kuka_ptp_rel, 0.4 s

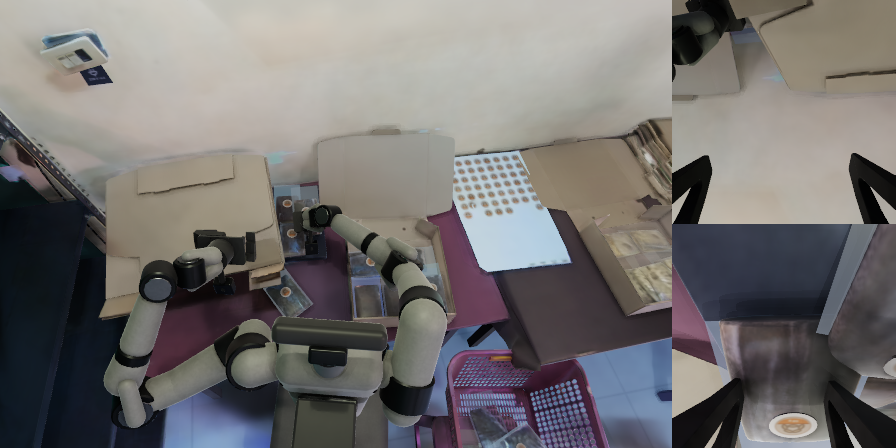R joints -44 -4 -58 -61 -94 -34 -51, 539 115 66, 47 9 -88, -17 98 0, 50. L joints 52 72 127 -141 6 -66 -67, 281 252 415, 79 -3 -61, 0 100 -4, 89. Camera -181 -17 1263, 51 3 -86, 7 -100 1

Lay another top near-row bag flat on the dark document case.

R: PTP_REL {A1 -0.02, A2 -2.99, A3 1.42, A4 5.99, A5 -4.43, A6 -0.24, A7 4.62}
R: GRIP(46.4)
L: GRIP(89.7)
